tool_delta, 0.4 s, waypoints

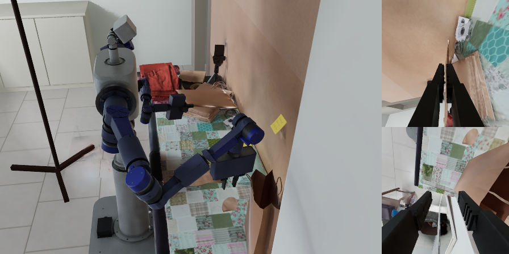R 136 920 979, -6 100 6, 93 4 36, 34. L 3 1139 1886, 86 22 47, -19 98 -11, 3. Camera 1311, 0 56 83, 100 0 0

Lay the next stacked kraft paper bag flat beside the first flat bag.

R500500500500500500501 L522531412500558513497
